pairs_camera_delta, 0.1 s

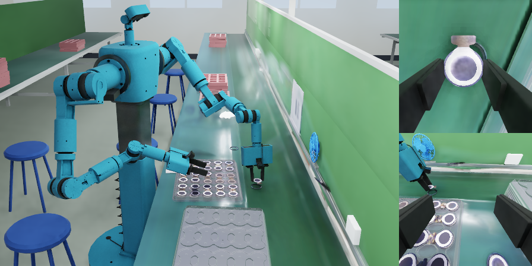R 17 148 1735, 94 31 15, 4 34 -94, 68. L 273 213 1970, 4 99 15, -97 7 -21, 42. Camera 900, 0 -94 -34

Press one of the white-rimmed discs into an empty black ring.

R: position x=-1 y=+4 z=+0 rotation rx=-0.1 ry=+0.0 rz=+0.1 grip=-1 | L: position x=-1 y=+1 z=-2 rotation rx=-0.2 ry=+0.5 rz=-0.1 grip=-3
